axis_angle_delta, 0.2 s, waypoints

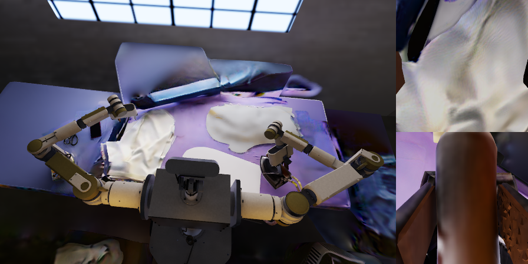R 273 -492 187, -45 -36 -82, -61 79 -1, 39. L 504 444 221, 25 9 -96, 31 -95 -1, 84. Camera -168 -22 1323, 49 2 -87, 8 -100 2

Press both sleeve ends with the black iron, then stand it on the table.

right position: 0.2 0.4 0.3; rotation: 0.16 0.30 0.94 1.3; gripper: 0.0
left position: 0.0 0.2 -0.1; rotation: 0.23 0.20 0.95 0.3
